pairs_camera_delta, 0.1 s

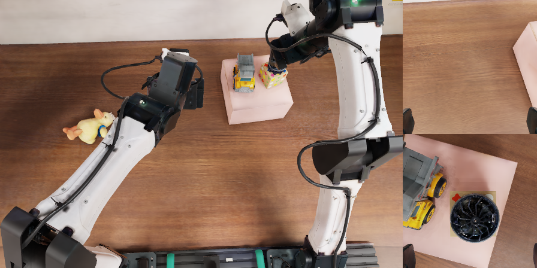R 217 -200 669, -14 1 99, 92 -37 13, 81. L -56 -121 662, 5 -40 91, 100 5 -3, 82. Camera 788, 0 -37 -93

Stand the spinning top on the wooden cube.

R: position x=+2 y=-8 z=-20 rotation rx=+2.8 ry=-0.3 rz=+0.1 | L: rotation rx=-0.1 ry=+0.0 rz=+0.0 grip=+1
